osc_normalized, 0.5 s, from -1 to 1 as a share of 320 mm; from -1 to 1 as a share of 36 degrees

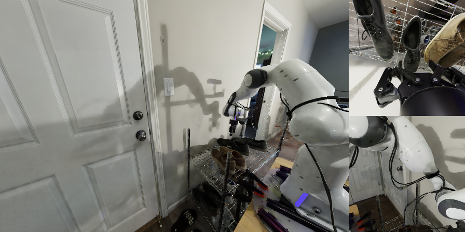R 484 -418 34, 0 0 -100, -15 99 0, 87. Camera 55 600 525, 79 -54 -27, -57 -82 -4

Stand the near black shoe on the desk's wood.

[-0.019, 0.000, -0.221, 0.000, 0.000, 0.000, -1.00]
